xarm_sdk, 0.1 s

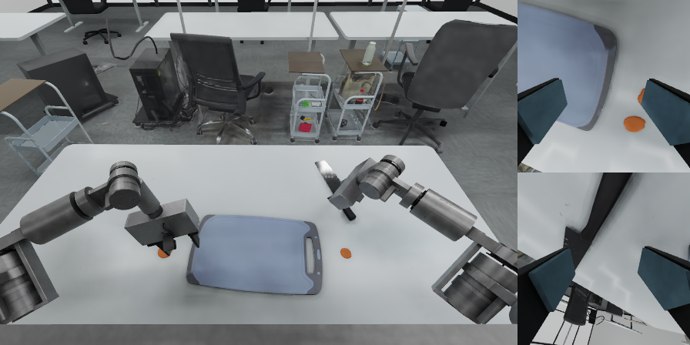R 587 -266 85, 44 11 -89, -70 67 -26, 66. L 399 217 86, -6 -22 -97, -17 96 -20, 78. Base. Camera 71 0 729, 69 0 -73, 0 -100 0
right.set_servo_cartesian([587.3, -265.8, 85.3, -163.6, 22.2, -127.6])
right.set_gripper_position(681)
left.set_servo_cartesian([398.7, 217.3, 85.6, -168.3, -5.6, -171.3])
left.set_gripper_position(806)
base.move(0.0, 0.0, 0.0)

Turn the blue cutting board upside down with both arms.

right.set_servo_cartesian([579.7, -265.2, 87.3, -161.0, 19.9, -120.9])
right.set_gripper_position(729)
left.set_servo_cartesian([397.0, 212.8, 87.9, -169.4, -3.8, -177.9])
left.set_gripper_position(813)
base.move(-0.1, -0.1, 0.0)
